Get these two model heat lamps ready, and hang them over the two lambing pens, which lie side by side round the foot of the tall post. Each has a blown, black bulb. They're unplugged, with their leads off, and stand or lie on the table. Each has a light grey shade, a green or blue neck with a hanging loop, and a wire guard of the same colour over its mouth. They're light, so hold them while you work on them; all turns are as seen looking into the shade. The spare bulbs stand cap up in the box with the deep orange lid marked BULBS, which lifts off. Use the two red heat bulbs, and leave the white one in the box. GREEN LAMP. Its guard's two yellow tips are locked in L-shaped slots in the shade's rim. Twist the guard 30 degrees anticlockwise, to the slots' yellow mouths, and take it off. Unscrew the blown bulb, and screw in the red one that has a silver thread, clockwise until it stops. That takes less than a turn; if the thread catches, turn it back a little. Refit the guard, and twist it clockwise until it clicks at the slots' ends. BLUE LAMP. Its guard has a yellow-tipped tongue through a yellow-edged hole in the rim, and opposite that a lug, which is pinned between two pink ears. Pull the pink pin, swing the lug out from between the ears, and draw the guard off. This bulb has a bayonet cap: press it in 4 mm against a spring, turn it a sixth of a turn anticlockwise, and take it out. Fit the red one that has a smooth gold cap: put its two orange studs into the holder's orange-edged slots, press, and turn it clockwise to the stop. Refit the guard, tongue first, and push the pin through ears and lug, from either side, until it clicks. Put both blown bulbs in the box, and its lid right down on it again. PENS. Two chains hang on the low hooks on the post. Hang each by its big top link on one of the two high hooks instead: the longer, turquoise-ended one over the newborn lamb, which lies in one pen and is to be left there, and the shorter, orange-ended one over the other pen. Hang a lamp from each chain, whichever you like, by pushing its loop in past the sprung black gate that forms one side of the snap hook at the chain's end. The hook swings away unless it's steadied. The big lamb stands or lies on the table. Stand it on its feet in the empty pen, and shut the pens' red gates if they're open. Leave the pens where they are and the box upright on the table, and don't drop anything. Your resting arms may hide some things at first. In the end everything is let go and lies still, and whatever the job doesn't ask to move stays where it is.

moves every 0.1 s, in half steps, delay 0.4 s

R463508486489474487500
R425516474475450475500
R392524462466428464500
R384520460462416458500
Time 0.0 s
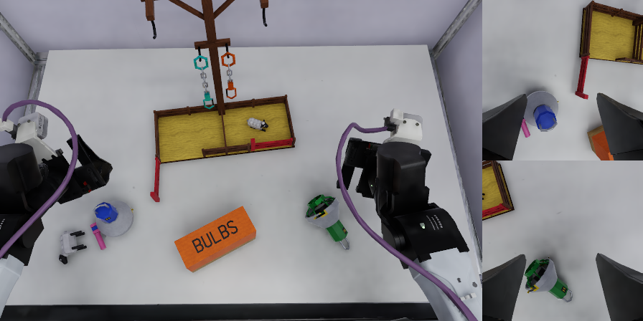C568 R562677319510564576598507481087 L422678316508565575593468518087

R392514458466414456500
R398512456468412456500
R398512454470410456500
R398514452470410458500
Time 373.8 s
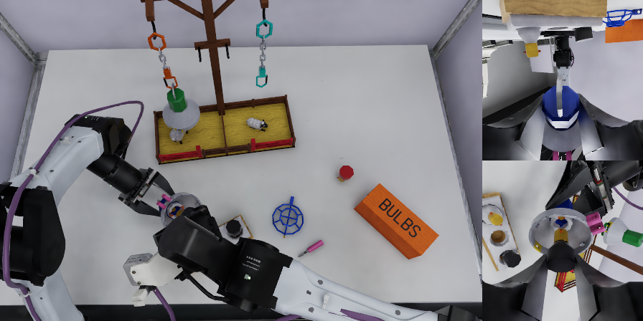C568 R472674290443572540472437572032 L464692300571558461553493585036

R496506502
R496506502
R496506502
R496504502
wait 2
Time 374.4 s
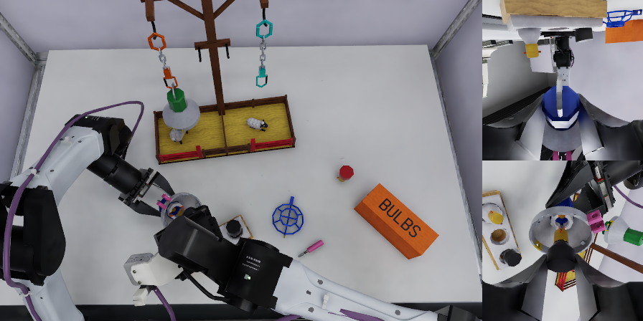C568 R472674290443572540472437573032 L464693300571558460553493585036

R498496502
R498496502
R498496502
R498496500
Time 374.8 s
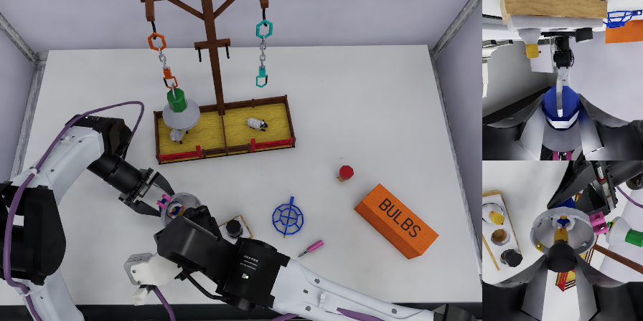C568 R472676290444572540471438573032 L464693300571558460553494585036

R513478491
R527462479
R542444468 L463500516498484498490
R556428459 L424500534498470498490
R552474469485500477490 L393500550500458498490
R543530482469502452490 L383494558502454498490
R528590494454504429490 L389492552502456498490
R528638492440504417490 L395492548502458498490
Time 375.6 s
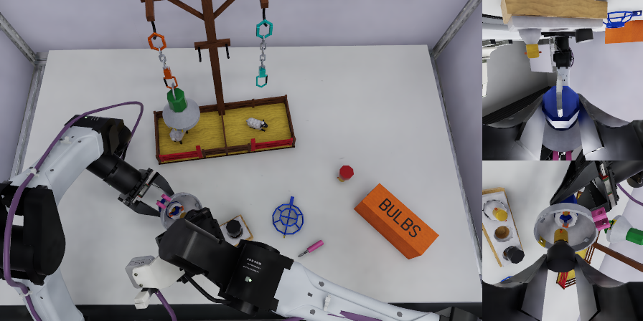C568 R473675289444573540471438573032 L464693300571558460552494585036

R545654486435508410490 L430492534502472498490
R553638481433510412490 L465492522502486498490
R551606477449508437490 L493492512
R550588471462506458490 L503490510
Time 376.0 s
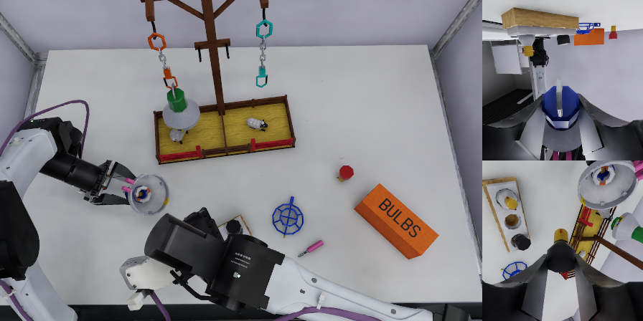C568 R474675287457585532461451578032 L443693309580558481527495596036

R552544469475504475490 L503488510
R539512474483502485490 L503488510
R531500482487502489490 L504488506
R529500484489502489490 L504492502
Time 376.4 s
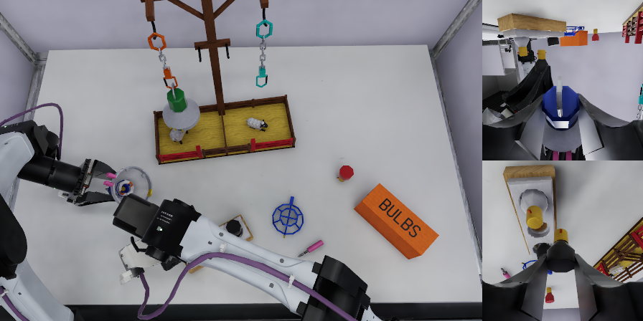C568 R475700289493599510453488588032 L436694312581557488517496598036

R529500484489502489490 L502494500
R529500486489502489490 L500496500
R527500487490502491490
R523500491492502494490
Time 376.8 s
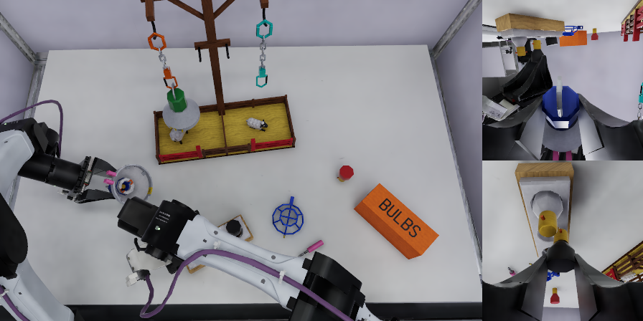C568 R477704287497600506453493588032 L436693313581558489518494598036

R514500493496502496490
R508500494
R504498496
hold
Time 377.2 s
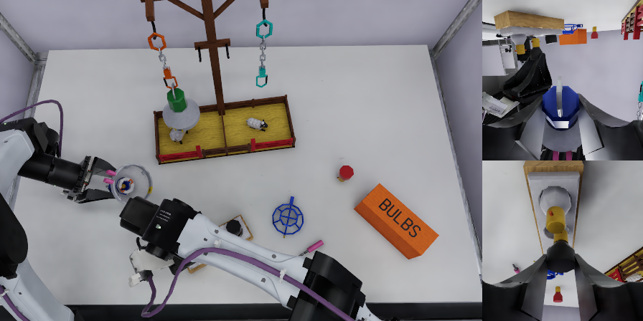C568 R479704286500600503454497589032 L436693313581557489517495598036

R498496500
R498496500
R496496500
R496496500
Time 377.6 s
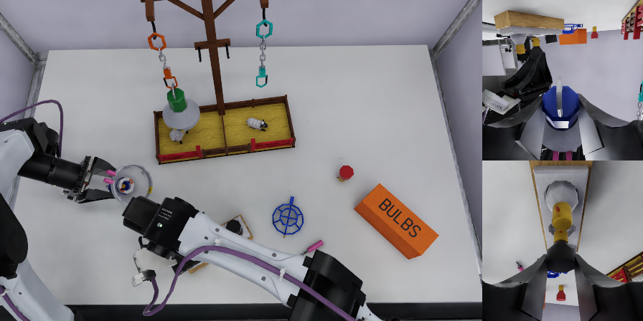C568 R481704285502600501454500589032 L436693313581557489517495598036

R496494502
R496494504
R496494504
R496494502
R496494502
R496494502
R498494504
R498496504
R498496504
R496502502500498504490
R496508504
R498512504498498506490
R500516502496498506490
R502512500496498504490
R500506502
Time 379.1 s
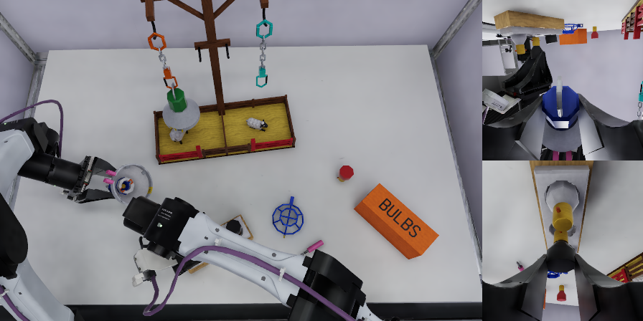C568 R481704285502600501455500589032 L436693313581557489518495598036

hold
hold
hold
hold
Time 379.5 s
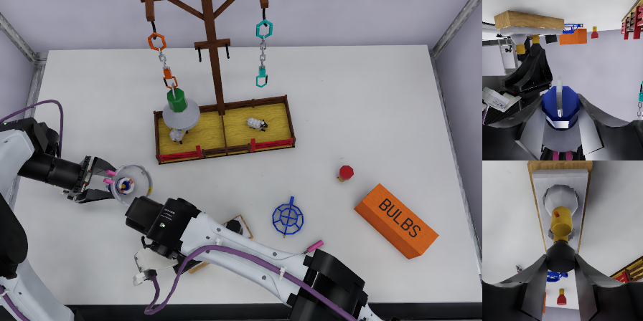C568 R481706285500600500455500589032 L436693313581557489518495598036

R504502500
hold
hold
hold
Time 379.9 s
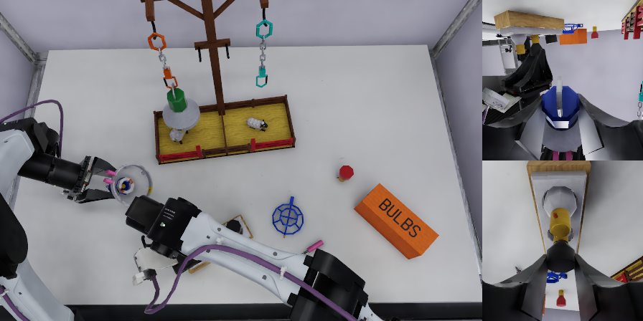C568 R480706285499600500455500589032 L436693313581557489518495598036

hold
R500504500
R500510500
R502514500
